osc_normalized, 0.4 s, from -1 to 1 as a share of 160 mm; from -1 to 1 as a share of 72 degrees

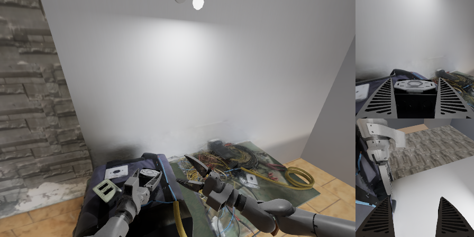R 384 -1 500, 52 84 16, 16 -28 95, 118. L 434 164 422, 97 -19 -13, -19 -98 1, 108. Base. Camera -111 24 969, 91 0 -41, 0 -100 1

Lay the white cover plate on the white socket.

[0.000, 0.000, 0.000, 0.000, 0.000, 0.000, -1.00, 0.023, 0.005, 0.229, 0.004, -0.002, -0.002, -0.92, 0.000, 0.000, 0.000]
